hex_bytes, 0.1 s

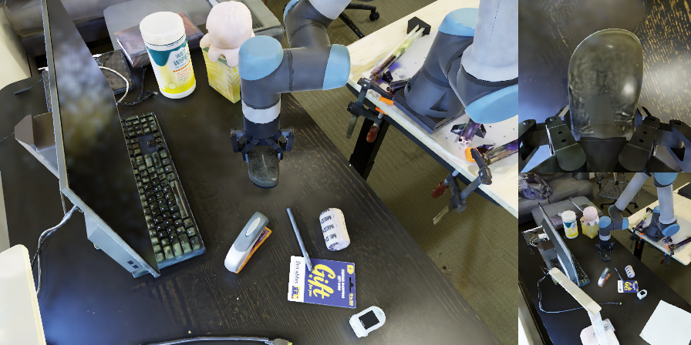R -1 662 499, 1 100 0, 100 -1 1, 64. Camera 718, -1 82 57, 100 2 0

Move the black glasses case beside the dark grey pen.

7C281D7FD801800899B79
